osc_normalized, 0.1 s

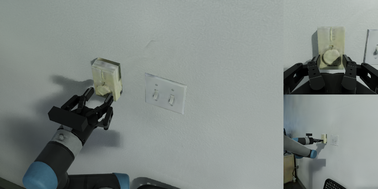R 733 386 471, 100 0 0, 0 -100 1, 50. Camera 154 -1 1230, 61 28 -74, 41 -91 0

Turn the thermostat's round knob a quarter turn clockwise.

[0.005, -0.002, 0.001, 0.000, 0.000, 0.000, -0.18]
